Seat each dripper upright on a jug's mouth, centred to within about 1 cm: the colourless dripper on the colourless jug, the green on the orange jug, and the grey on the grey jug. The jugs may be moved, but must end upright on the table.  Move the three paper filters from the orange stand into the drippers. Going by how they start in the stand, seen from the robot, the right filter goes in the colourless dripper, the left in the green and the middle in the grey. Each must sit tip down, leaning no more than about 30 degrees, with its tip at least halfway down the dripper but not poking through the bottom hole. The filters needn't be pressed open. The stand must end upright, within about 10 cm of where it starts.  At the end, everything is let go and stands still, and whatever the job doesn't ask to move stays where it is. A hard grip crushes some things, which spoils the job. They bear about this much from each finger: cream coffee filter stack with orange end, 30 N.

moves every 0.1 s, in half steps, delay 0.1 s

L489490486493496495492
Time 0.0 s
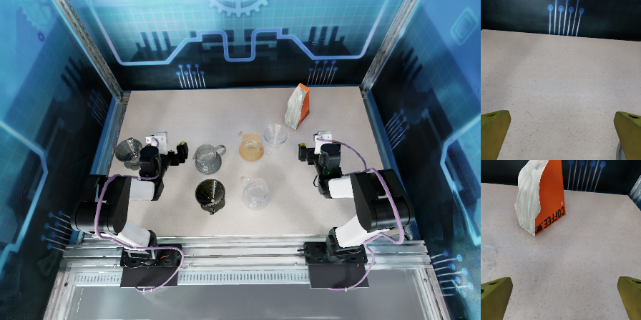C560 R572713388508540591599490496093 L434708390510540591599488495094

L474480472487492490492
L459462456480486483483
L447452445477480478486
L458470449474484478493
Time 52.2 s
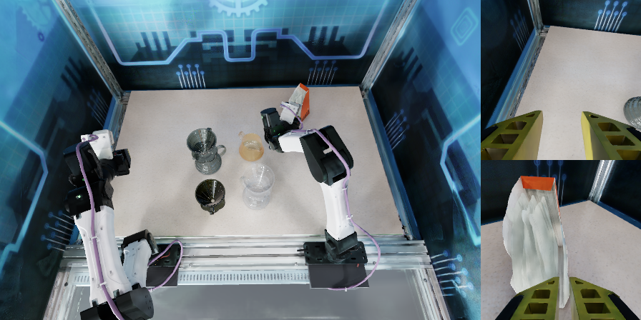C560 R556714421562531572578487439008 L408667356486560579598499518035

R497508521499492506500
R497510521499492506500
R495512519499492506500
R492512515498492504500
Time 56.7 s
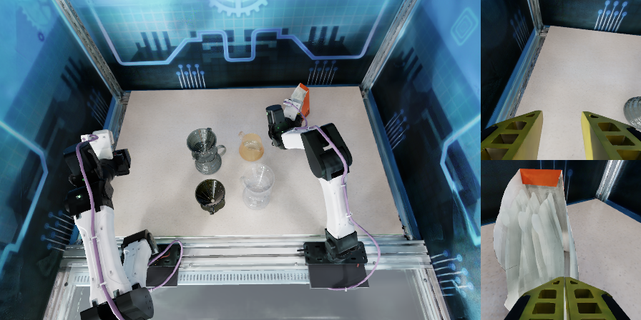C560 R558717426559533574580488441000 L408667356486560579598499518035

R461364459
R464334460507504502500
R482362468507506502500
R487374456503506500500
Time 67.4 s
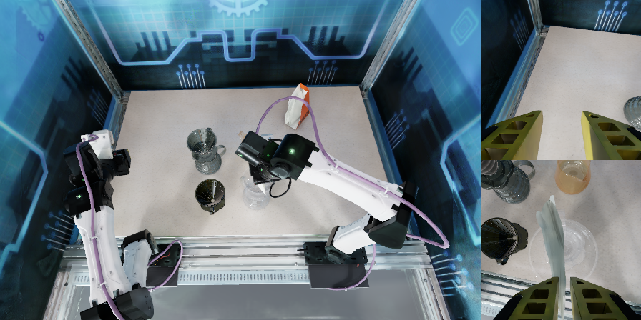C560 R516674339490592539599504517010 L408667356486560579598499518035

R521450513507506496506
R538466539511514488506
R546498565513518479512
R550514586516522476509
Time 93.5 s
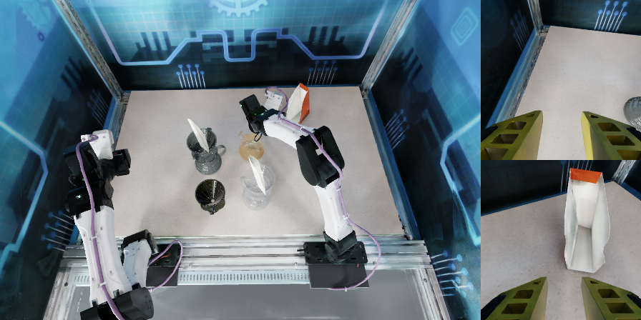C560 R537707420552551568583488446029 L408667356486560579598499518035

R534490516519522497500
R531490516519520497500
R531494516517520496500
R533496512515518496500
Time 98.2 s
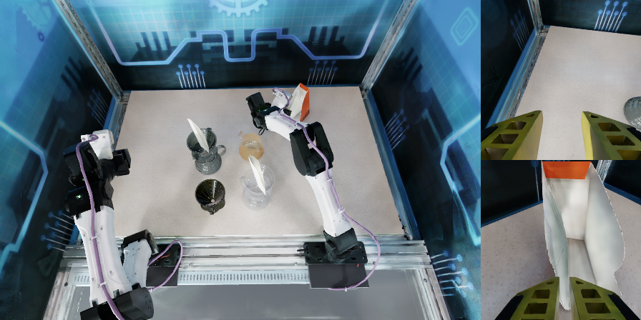C560 R548717431567544560570489430008 L408667356486560579598499518035

R508488501498502494500
R508488501498502494500
R508488501498504494500
R508488501498504494500
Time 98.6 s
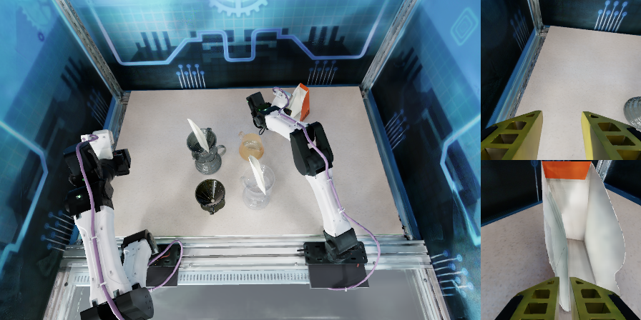C560 R548716431567544560570488430008 L408667356486560579598499518035

R508492501
R507498496
R506502498
hold
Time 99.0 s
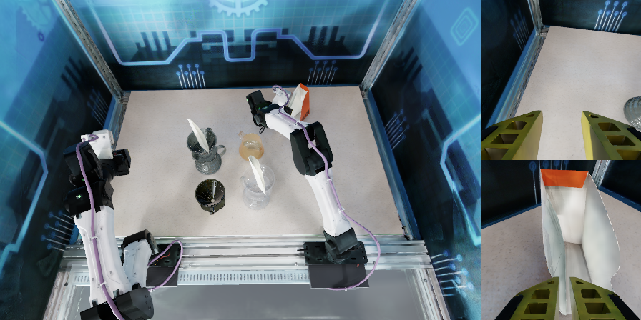C560 R549715432569543559569486429008 L408667356486560579598499518035

hold
hold
hold
hold
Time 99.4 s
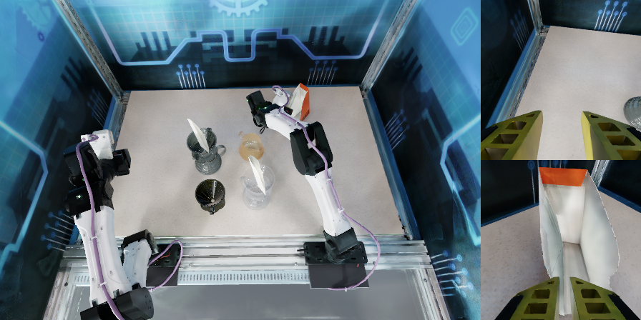C560 R549715431569542558569485429008 L408667356486560579598499518035

hold
hold
R500500500
R502498499504500502500
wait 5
R501490502
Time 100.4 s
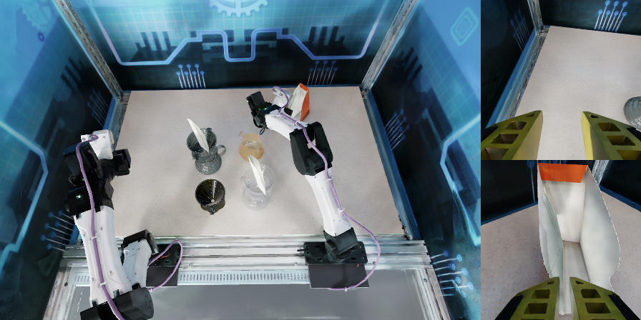C560 R550716431569542558569485429008 L408667356486560579598499518035

R500486503
R500486503
R498486501
R500488500
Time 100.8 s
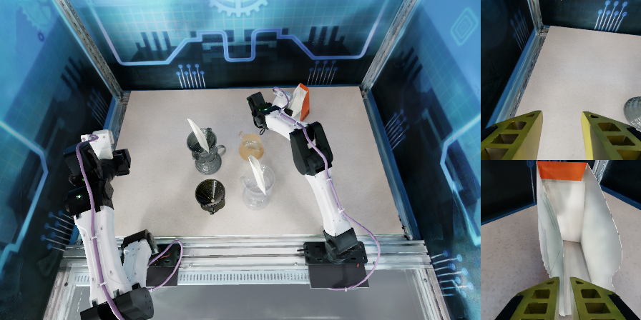C560 R550717431569542558569486429008 L408667356486560579598499518035

R500488500
R500488500
R498488501
R498486501
R498488501
R498488501
R498492501
hold
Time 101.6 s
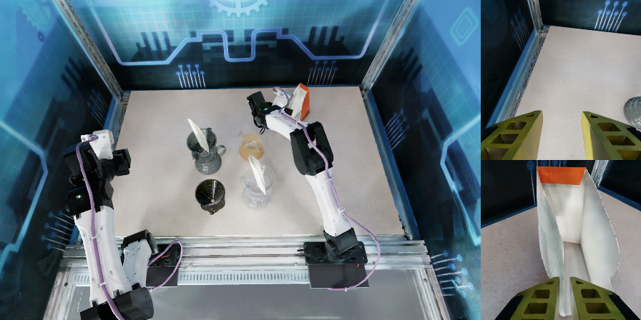C560 R550716431569542559569487428008 L408667356486560579598499518035

hold
R503502503
R508504506
R510506510497498500500
R515510511
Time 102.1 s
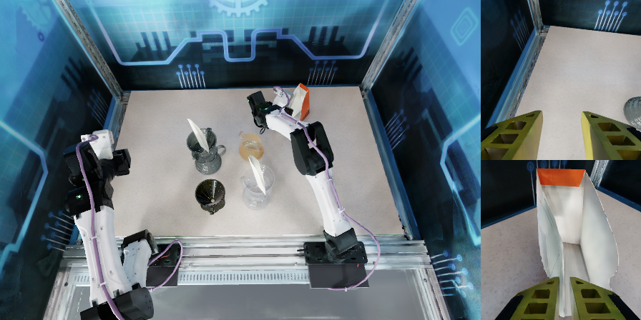C560 R550715432569542559569487428008 L408667356486560579598499518035

R509510511
R502510509
R495512504
R493512504
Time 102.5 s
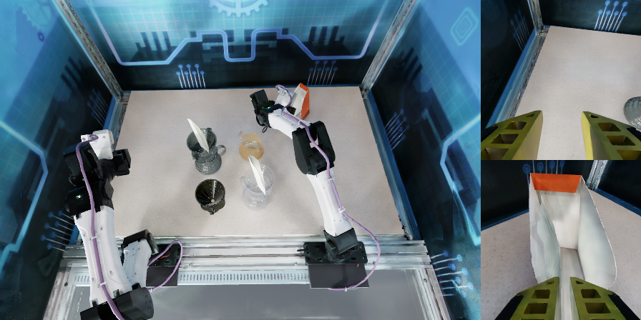C560 R552715433570541558568486428008 L408667356486560579598499518035

R493512504
R494512502
R494512502
R494512502
R496514501
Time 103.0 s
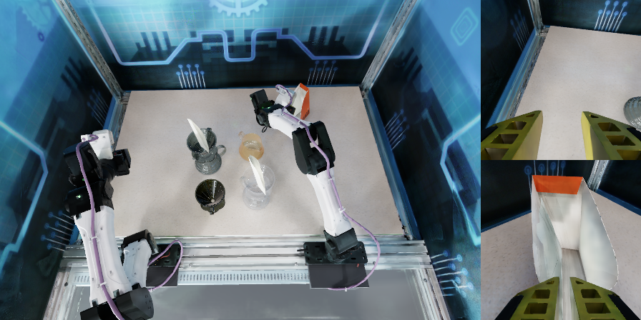C560 R552715433570541559568487428008 L408667356486560579598499518035

R497514500
R499512498
R499510498
R499508498
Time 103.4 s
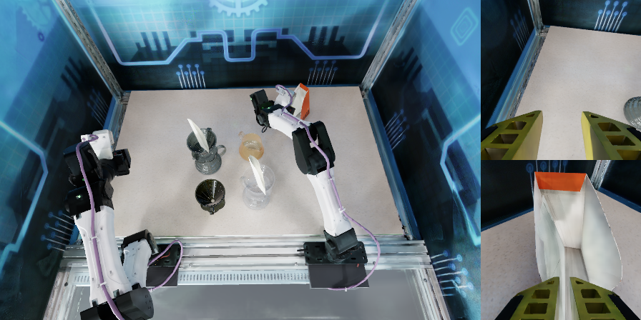C560 R552715433569542559569487429008 L408667356486560579598499518035

R499506498
R499506498
R500506500
R500506500
R500506500
R500506500
R500504500
R502504499
R500504500
R502504499
R500504500
R500504500
R500504500499500498492
R500504500499502498492
R500504500
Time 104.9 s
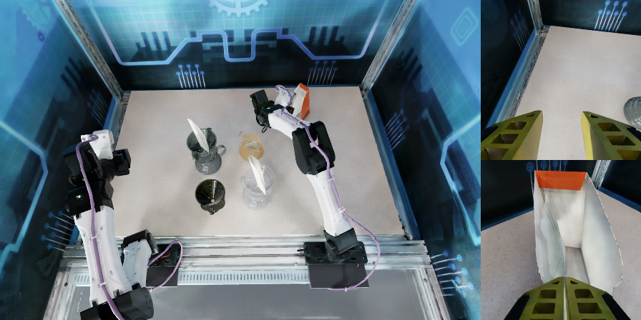C560 R552716433569542559569487429000 L408667356486560579598499518035

hold
R502504499
R503504497
R503504497
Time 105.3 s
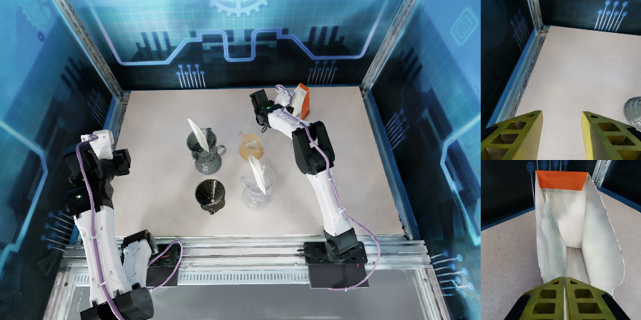C560 R552716433569542559569487429000 L408667356486560579598499518035

R503504497
R503502497
R502504496
R503502497
hold
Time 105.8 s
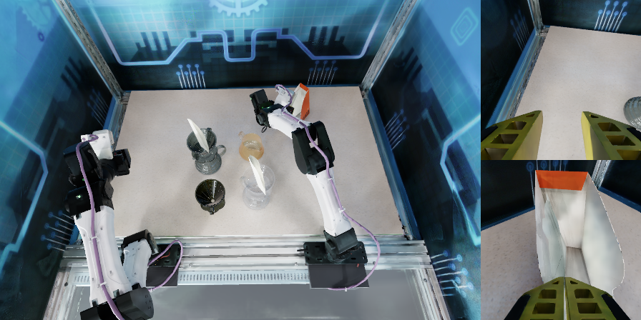C560 R552716433569542559569487429000 L408667356486560579598499518035

hold
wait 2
R490484488
R479466478
R473430470
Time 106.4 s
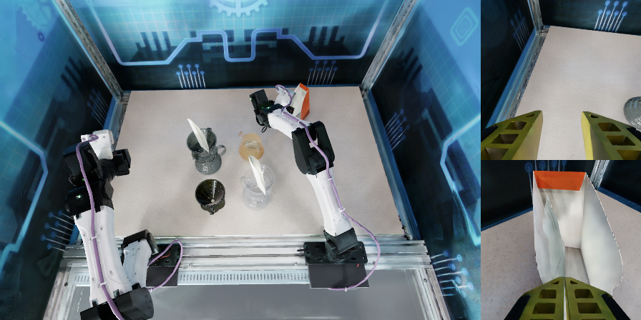C560 R552716433570542558568487428000 L408667356486560579598499518035

R462396467
R456354466
R461322465507498502500
R480350470507500502500
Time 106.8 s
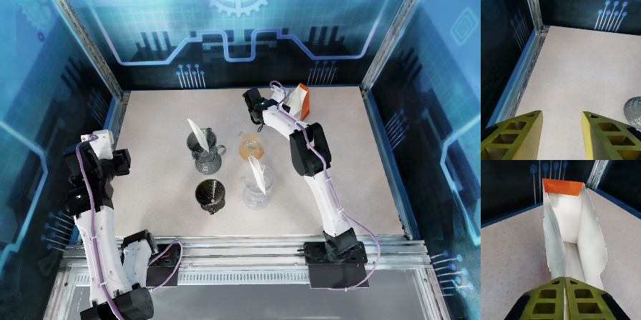C560 R546708430569544557569483429000 L408667356486560579598499518035

R494344461508498501500
R502336452506494498500
R502356462510494500500
R502328459516486500500
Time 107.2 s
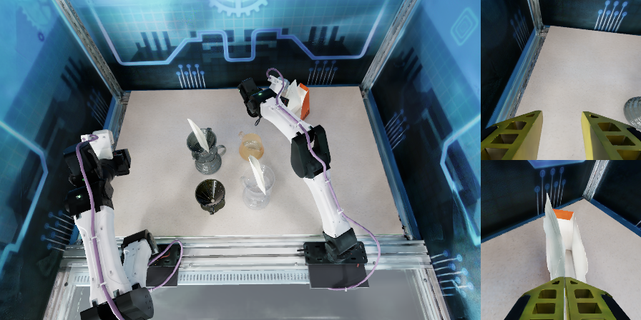C560 R543694426569544558570482430000 L408667356486560579598499518035

R506358466516488500500
R511348460515482496500
R510336458517478496500
R509320451519472495500
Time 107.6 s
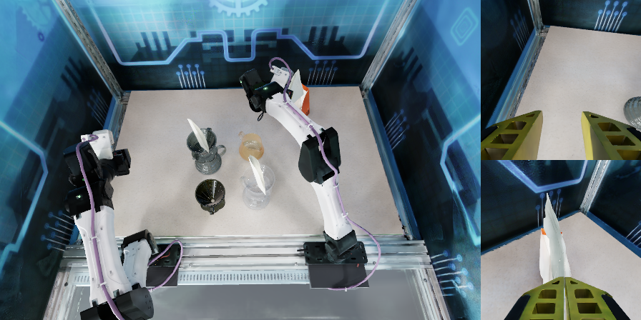C560 R545679421567541562573481434000 L408667356486560579598499518035

R503344463520476499500
R493346451520472502500
R483354439515468503500
R469380425511464504500
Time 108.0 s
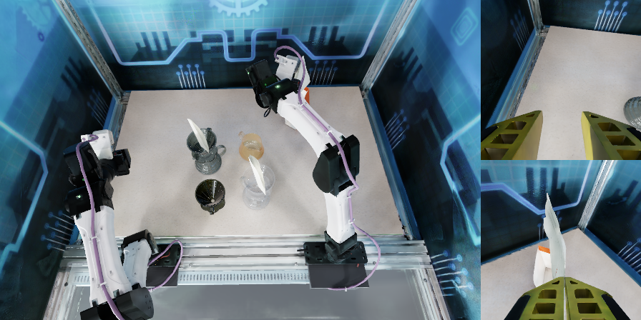C560 R546660415561536570578481441000 L408667356486560579598499518035

R458390418509464508500
R455408415509466511500
R466432437506474511500
R466460434499476508500
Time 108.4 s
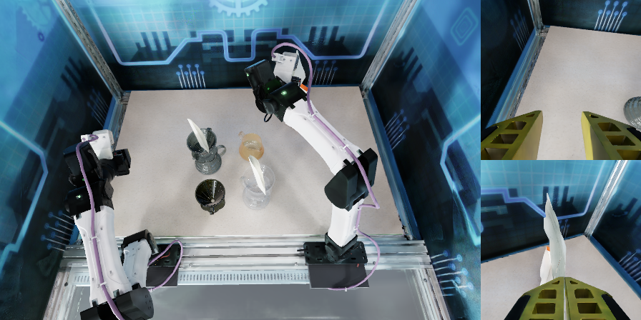C560 R540647404551534579586483452000 L408667356486560579598499518035

R463474427495478509500
R453480412493476511500
R466474424496480514500
R473476421498482517500
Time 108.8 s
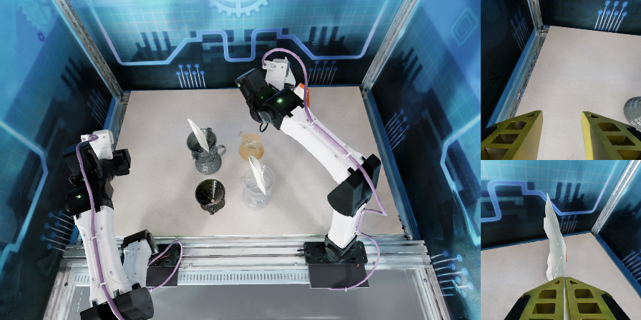C560 R533647396543537582590480462000 L408667356486560579598499518035

R474480418497484518500
R466484409495482519500
R470480423497484518500
R473482424497486518500
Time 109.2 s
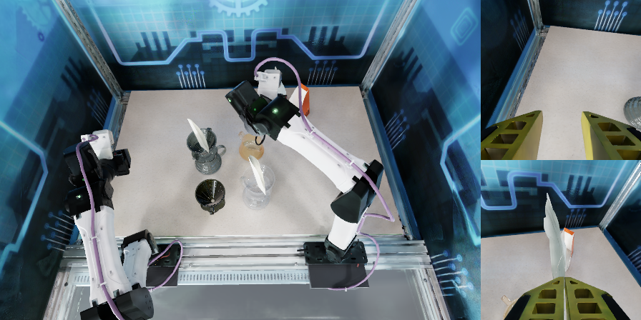C560 R526647386536541584593481469000 L408667356486560579598499518035

R475482422494486518500
R469482412495484519500
R477476425497486521500
R480472426497488521500
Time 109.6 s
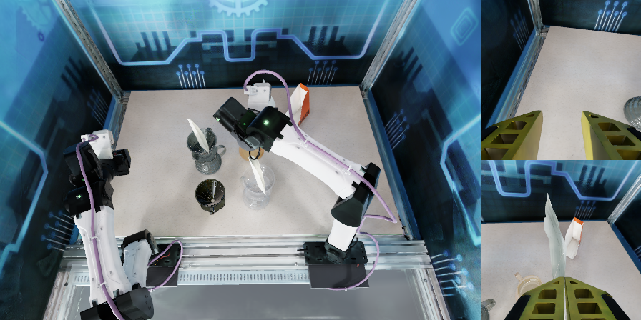C560 R518650376530545584595480477000 L408667356486560579598499518035

R480470423495488522500
R473470414494486524500
R477476428494488521500
R478484430493488519500
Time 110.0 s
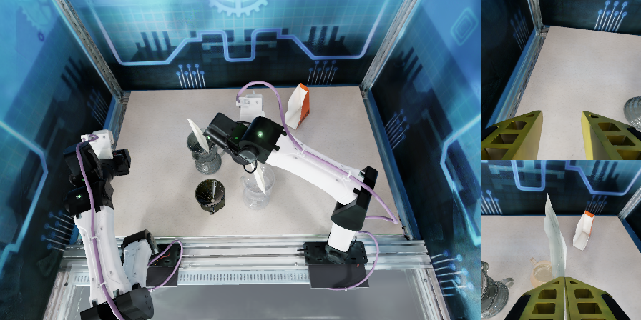C560 R511649366521548585598485484000 L408667356486560579598499518035

R477490428490490516500
R466496419490486516500
R469496432490488513500
R470508436486488511500
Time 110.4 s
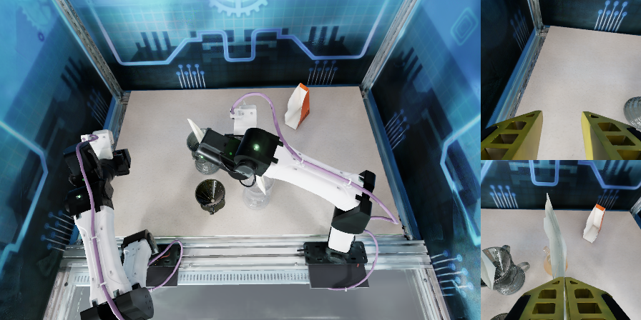C560 R506648355513551585599490491000 L408667356486560579598499518035

R466514437483488511500
R457516426483486511500
R466512437485488510500
R466522443481488508500
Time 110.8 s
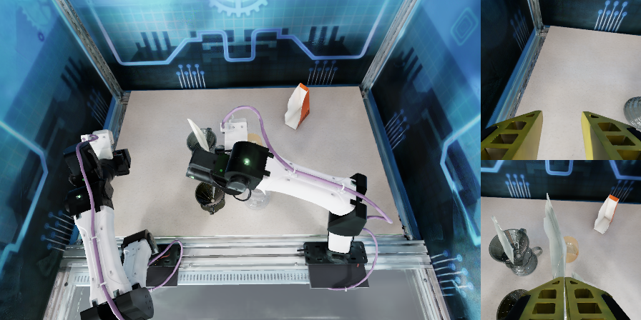C560 R498650346506555583600492498000 L408667356486560579598499518035

R465530448476486509500
R454538442472484510500
R462530448476486509500
R457540455472484510500
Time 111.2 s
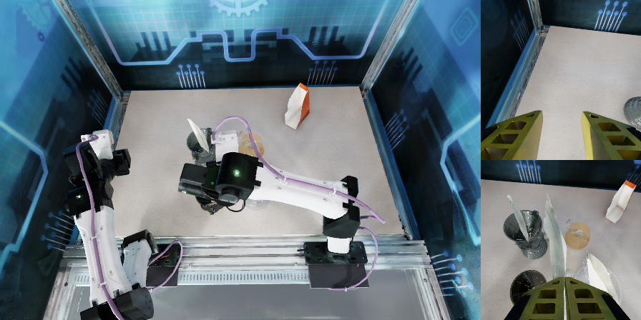C560 R493656339501562579600493504000 L408667356486560579598499518035

R452548461468484511500
R447554464466482512500
R443568469464480509500
R444570473464480507500
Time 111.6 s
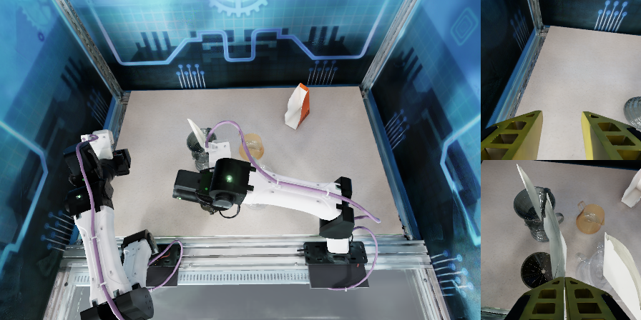C560 R487663335496571570599496510000 L408667356486560579598499518035

R448562478466480510500
R454548486472482510500
R464534488476484509500
R467524488481486511500
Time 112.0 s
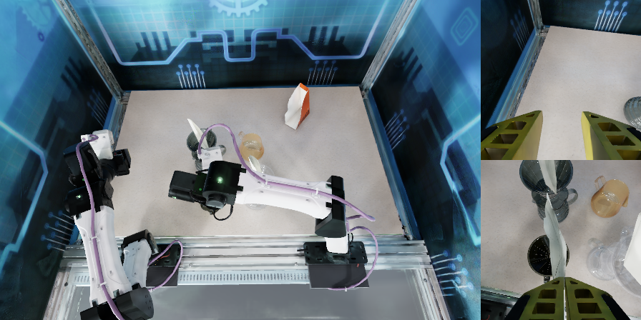C560 R482672333492580560599497516000 L408667356486560579598499518035

R470522489482488510500
R474522490484488508500
R475520492485488507500
R478518492487488506500
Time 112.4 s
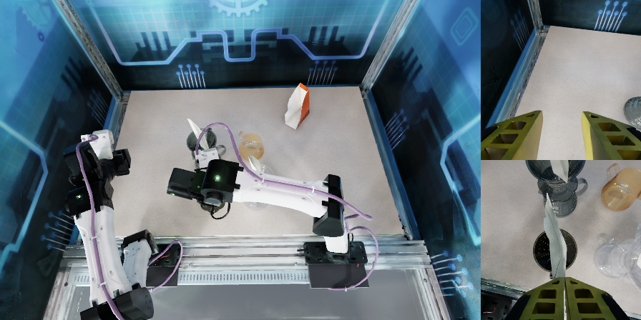C560 R479676332490584554598500519000 L408667356486560579598499518035

R478518492487490506500
R478518492488490507500
R481512493488490507500
R484506493491492508500
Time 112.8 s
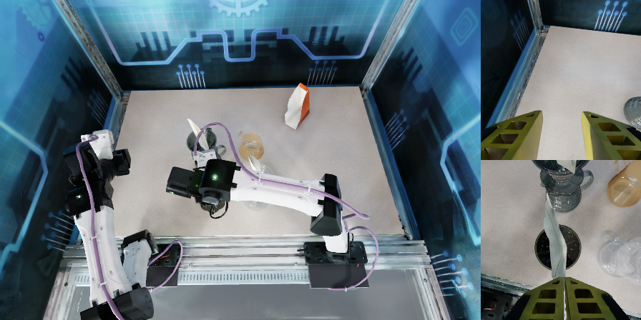C560 R478679332489586551598500521000 L408667356486560579598499518035

R486502493494492508500
R486500493494492508500
R488498495494492508500
R488496495494494508500
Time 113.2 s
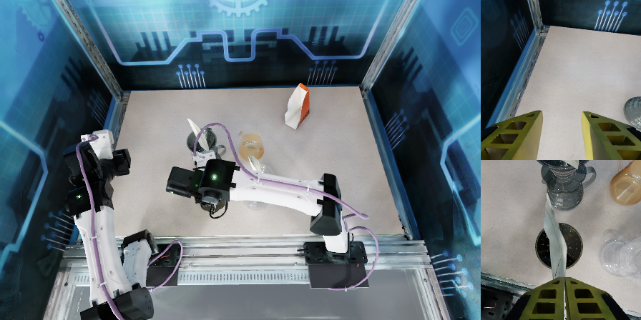C560 R477680332489586549598500522000 L408667356486560579598499518035

R491496495495496507500
R495494497498496507500
R497494497
R502490499
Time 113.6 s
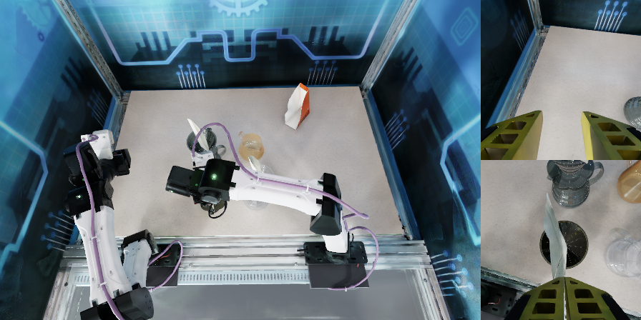C560 R476681331486587547597502524000 L408667356486560579598499518035

R501482502
R504480502
R504482502
R504484499
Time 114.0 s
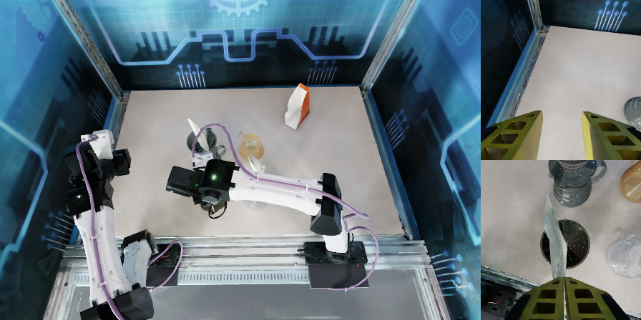C560 R476681331485587546597503525000 L408667356486560579598499518035

R503490500
hold
hold
hold
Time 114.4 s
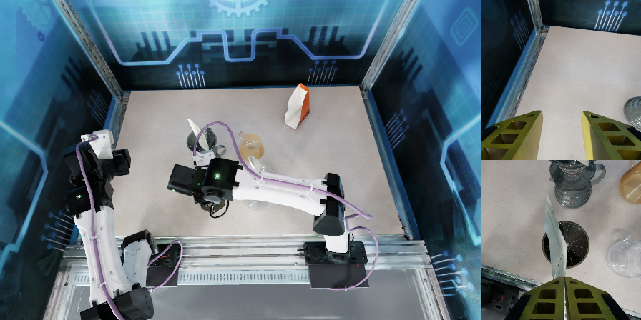C560 R476679331484587547597505525000 L408667356486560579598499518035

R501514504497500503500
R500524510495498509500
R498546520484498506500
R488550526478498505500
R478538521480496504500
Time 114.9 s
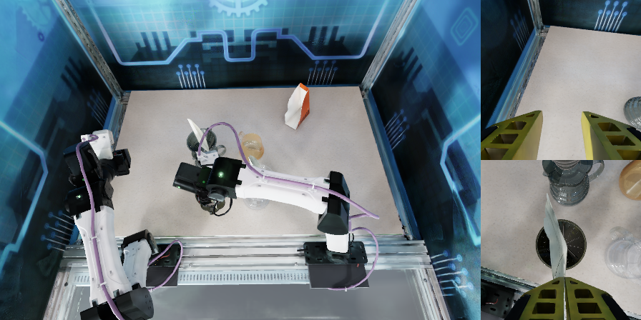C560 R478683334484589543597507523000 L408667356486560579598499518035

R478548511480494498500
R477558504479494494500
R477564504481494493500
R478560508484496493500
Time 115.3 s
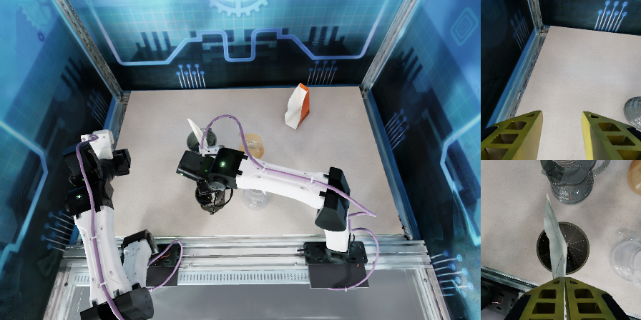C560 R477686337482591536597510522000 L408667356486560579598499518035

R478544505488496495500
R480540501489496496500
R480540498492496496500
R482542500493496498500
